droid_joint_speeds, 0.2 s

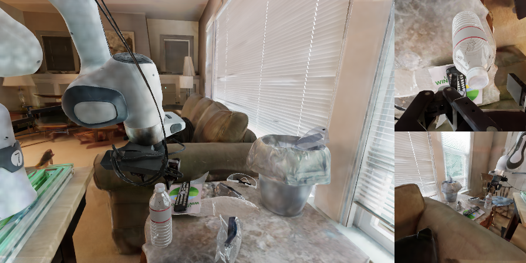R joints -74 24 55 -166 -17 181 -68, 354 24 200, 13 32 -94, -90 43 2, 64. Camera 326 -478 483, 26 93 -25, 96 -27 2

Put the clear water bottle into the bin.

[0.30, 0.07, -0.26, 0.04, 0.04, 0.11, -0.03, 0.27]
